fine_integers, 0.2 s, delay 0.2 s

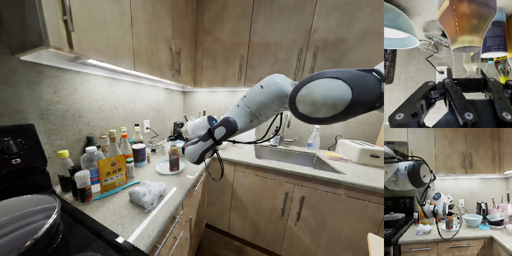R 914 68 202, 90 7 -44, -8 100 0, 40. Camera 268 438 434, 76 -62 -21, -63 -77 3
91404,6783,20247,-831,20214,498,4001

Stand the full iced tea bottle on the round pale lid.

91705,6928,20652,-859,20107,548,31
